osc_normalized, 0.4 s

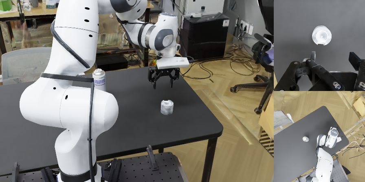R 479 -394 125, -1 1 -100, -1 100 1, 76. Camera -635 -54 836, 83 -16 -53, -19 -98 0

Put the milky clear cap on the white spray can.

[-0.053, -0.046, -0.104, -0.004, 0.006, 0.003, -0.99]
